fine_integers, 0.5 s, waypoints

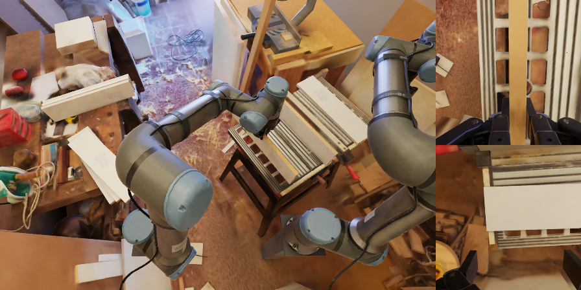R 495 -640 278, -1 0 -100, 87 50 0, 87. L 380 -154 165, 0 0 -100, 54 -84 0, 17. Camera -151 26 1063, 48 1 -88, 0 -100 -1
49535,-63961,27812,-15718,-27136,12,8715,38040,-15439,16480,30138,8830,72,1666

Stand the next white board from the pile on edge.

49526,-63959,27797,-15724,-27139,15,8727,41591,-25266,16356,30146,8773,80,0
